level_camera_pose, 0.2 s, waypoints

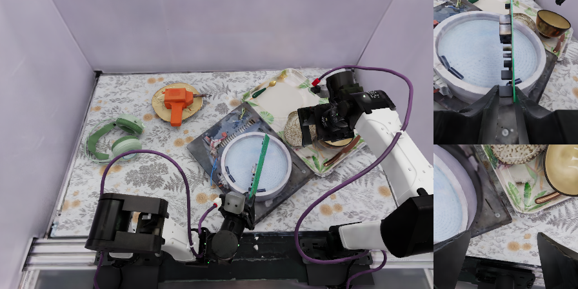R 284 667 414, -7 91 40, 99 0 16, 84. L 76 726 261, 40 2 92, 89 -26 -38, 17. Camera 847, -2 86 51, 100 2 0
R571667353493591540599500516084 L519682315540502592589474462017

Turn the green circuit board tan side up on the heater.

R571667353494591541599500515084 L514678317538501592587533464000
